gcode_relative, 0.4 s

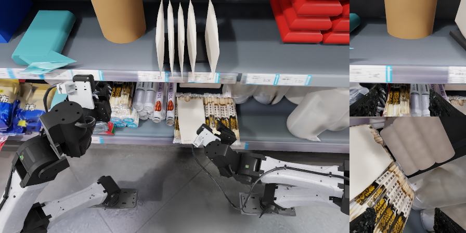R 230 -88 204, 94 12 -31, 33 -54 78, 55. L 207 272 454, 98 0 -17, 0 -100 -1, 50. Camera -148 39 915, 51 3 -86, 4 -100 -1

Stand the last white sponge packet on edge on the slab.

T1 G91 G1 X-23.5 Y41.9 Z-32.1 A-14.2 B-3.3 C7.8 S43.3
T2 G91 G1 X0.0 Y-0.6 Z-0.2 A0.0 B0.0 C0.0 S49.9
